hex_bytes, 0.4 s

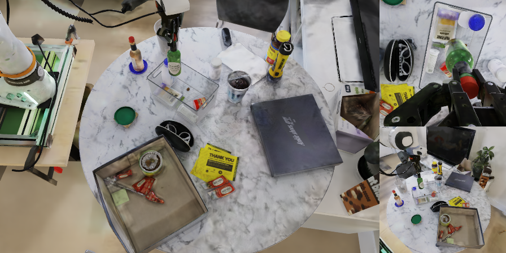R -59 649 641, 0 100 -1, 44 1 90, 22. Camera 974, 0 89 45, 100 0 0

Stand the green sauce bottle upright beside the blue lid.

A5C7737C8800800800FFD
